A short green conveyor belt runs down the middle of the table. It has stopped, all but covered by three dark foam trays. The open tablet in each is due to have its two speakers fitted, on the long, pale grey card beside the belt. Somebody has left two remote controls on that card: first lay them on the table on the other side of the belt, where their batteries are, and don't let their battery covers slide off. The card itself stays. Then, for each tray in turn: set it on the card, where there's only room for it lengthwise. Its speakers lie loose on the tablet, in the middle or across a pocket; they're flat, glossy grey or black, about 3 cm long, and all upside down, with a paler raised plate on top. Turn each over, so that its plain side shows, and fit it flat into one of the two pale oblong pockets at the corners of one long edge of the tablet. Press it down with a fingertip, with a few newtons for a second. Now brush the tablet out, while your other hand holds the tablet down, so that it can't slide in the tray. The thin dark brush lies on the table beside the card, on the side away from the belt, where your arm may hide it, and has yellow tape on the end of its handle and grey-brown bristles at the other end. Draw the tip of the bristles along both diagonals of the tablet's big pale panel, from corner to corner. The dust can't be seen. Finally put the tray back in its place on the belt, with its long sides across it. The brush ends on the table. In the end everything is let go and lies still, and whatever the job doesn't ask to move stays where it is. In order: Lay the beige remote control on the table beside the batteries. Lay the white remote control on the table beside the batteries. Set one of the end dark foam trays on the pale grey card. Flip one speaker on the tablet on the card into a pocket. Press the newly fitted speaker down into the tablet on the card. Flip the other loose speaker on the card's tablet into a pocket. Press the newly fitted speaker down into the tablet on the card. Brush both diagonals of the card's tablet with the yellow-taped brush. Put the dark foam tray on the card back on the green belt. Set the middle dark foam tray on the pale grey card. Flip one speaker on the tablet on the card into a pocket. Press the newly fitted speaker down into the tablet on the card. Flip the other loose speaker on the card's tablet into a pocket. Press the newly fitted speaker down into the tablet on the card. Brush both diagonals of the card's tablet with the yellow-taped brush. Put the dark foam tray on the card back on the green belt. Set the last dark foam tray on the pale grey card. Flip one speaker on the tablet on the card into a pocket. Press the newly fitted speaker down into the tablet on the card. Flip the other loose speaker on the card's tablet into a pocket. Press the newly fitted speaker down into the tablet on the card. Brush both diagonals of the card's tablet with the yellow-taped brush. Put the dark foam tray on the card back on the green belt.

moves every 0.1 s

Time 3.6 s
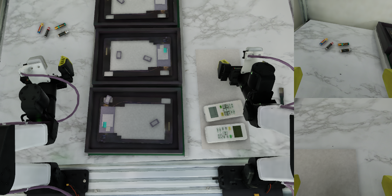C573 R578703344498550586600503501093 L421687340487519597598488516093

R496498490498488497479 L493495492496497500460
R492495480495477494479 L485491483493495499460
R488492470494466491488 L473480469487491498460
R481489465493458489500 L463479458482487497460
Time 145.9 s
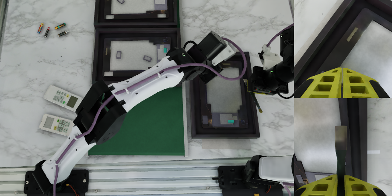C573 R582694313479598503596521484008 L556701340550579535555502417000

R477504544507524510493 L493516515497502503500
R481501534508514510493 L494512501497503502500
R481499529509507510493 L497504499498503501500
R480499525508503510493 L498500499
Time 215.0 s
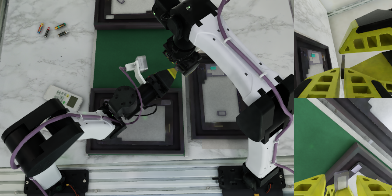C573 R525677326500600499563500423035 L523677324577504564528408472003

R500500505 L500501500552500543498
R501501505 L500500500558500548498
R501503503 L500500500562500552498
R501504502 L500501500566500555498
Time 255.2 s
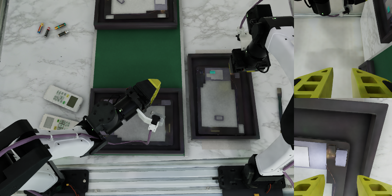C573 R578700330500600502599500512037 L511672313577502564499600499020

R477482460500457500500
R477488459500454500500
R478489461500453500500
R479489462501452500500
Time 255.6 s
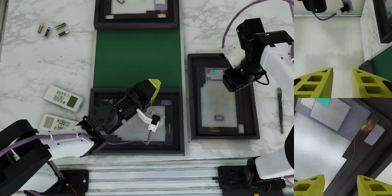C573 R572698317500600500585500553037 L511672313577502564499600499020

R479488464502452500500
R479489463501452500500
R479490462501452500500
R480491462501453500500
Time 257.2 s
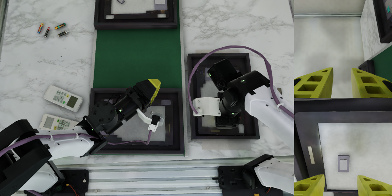C573 R560703293501600497504503600037 L511672313577502564499600499020

R497497503503499501500
R498498502
hold
hold
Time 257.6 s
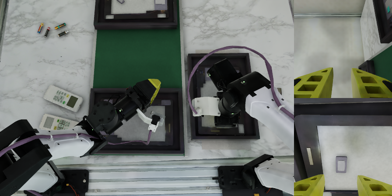C573 R559702294500600500502500600037 L511672313577502564499600499020

hold
R499505501
R497510502500502500500
R497513503
R498511502
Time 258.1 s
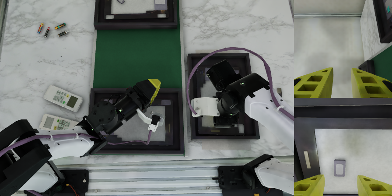C573 R559704294500600501501499600037 L511672313577502564499600499020

R498512501499503499500
R499513500498503499500
R500515498497503498500
R501513499497503498500
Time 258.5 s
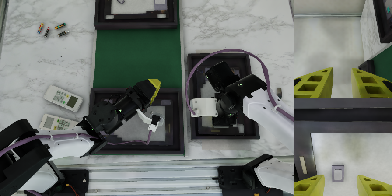C573 R558706295499600502501498600037 L511672313577502564499600499020

R501512498498503499500
R502512497498503499500
R502511497498503499500
R501508498498503499500
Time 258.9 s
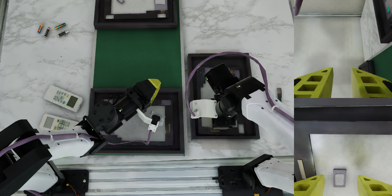C573 R558708294499600502501499600037 L511672313577502564499600499020

R501506499498503499500
R501505499498503499500
R501505498497503499500
R501505498497503499500
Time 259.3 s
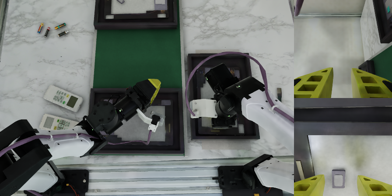C573 R558708295499600501502499600037 L511672313577502564499600499020

R501505498498502499500
R501503499
hold
hold
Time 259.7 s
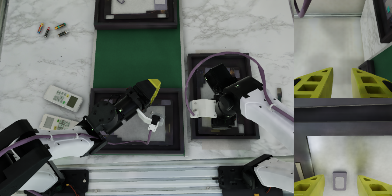C573 R558709294500600500503500600037 L511672313577502564499600499020

hold
hold
hold
R500500500499500500472
R500500500500500500472
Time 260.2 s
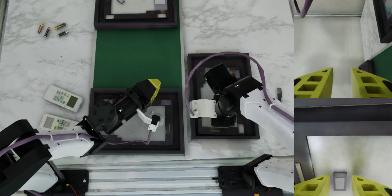C573 R558710294500600500504500600020 L511672313577502564499600499020

R500500500500500500485
R500499500500500500494
R500499500500500500494
R500499500500500500494
R500499500500500500504
hold
R500488500 L506502506
R500477500 L512503511
R500458501500502500500 L519505516
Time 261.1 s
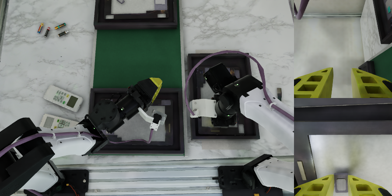C573 R558707294501600499504501600016 L513673315577502564498600499020

R499442502501504500500 L523506518
R497445507500517500500 L523505519
R496456508498529499500 L523504519
R495473509496539498500 L520503517
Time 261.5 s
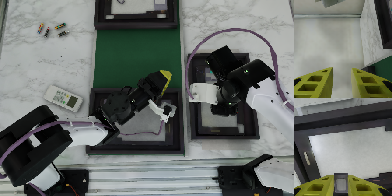C573 R555692300498600504520496598016 L520674321577502564498600499020

R494484511494544498500 L517504514
R493489513495547498500 L511504509
R491488516497548499500 L506505505
R490486518498549499500 L503505502
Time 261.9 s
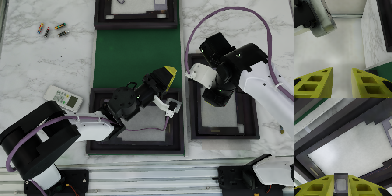C573 R552689306499600501560500580015 L522674323577501564499600499020

R489486520498549499500 L502504502
R489487520498550499500 L502504502
R489488519498550499500 L502504502
R490488518498550499500 L502503502
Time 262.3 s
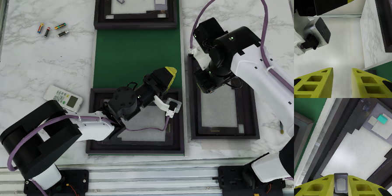C573 R547686314499600501590501544015 L523675324577502564498600499020

R489488518498549499500 L502501501
R489488518497549499500
R489488518497549499500
R489489517497549499500
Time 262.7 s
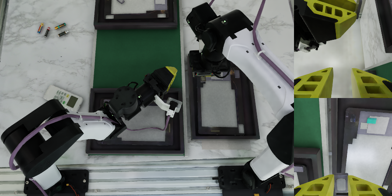C573 R543682322498600502600502498015 L523675324577502564498600499020

R489489516497549499500
R489489516497549499500
R489489516496549499500
R486490512496549499500
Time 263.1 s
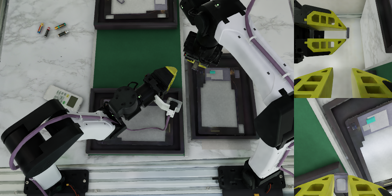C573 R538679330497600503588504453015 L523675324577502564498600499020

R483491508496548499500
R481494496495536498500
R481497487495524498500
R489499484495514497500
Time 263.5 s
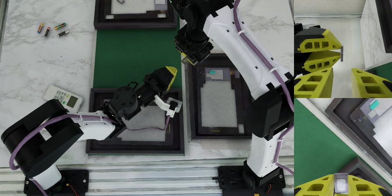C573 R531677332497600502568503427015 L523675324577502564498600499020

R496500488496508498500
R500500493497505498500
R501500495498503498500
R502500496498501498500
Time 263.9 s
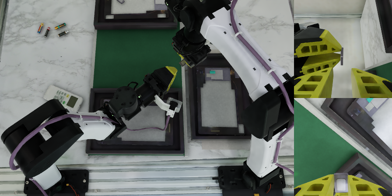C573 R531677331498600501564502423015 L523675324577502564498600499020

R502500496498500498500
R501500496
R501500497
hold
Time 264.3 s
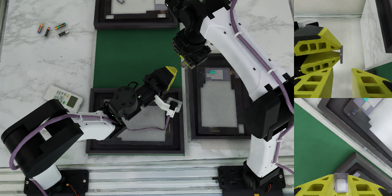C573 R531677330499600500564501423015 L523675324577502564498600499020

hold
hold
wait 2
R497500498
R494500495
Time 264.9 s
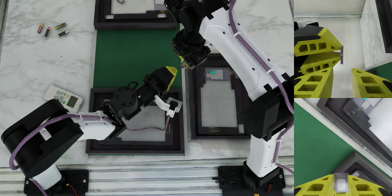C573 R530677329499600499564500423015 L523675324577502564498600499020

R492500494
R494500495
R496501495
R497501495
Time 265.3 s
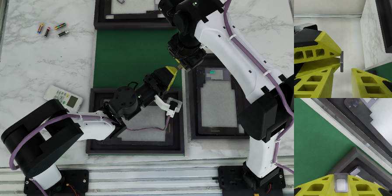C573 R528677327499600499565500424015 L523675324577502564498600499020

R496501494
R496501494
R498501495
R501501497
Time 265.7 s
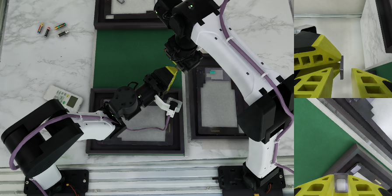C573 R526677326499600499565500424015 L523675324577502564498600499020

R503501499
R503501499
R503501499
R503500499
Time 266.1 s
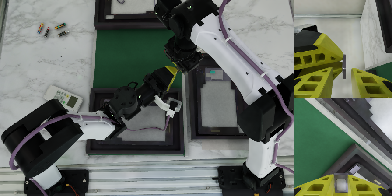C573 R526678325500600498564498423015 L523675324577502564498600499020

R502498501
R501497502
R500496502
R500496502
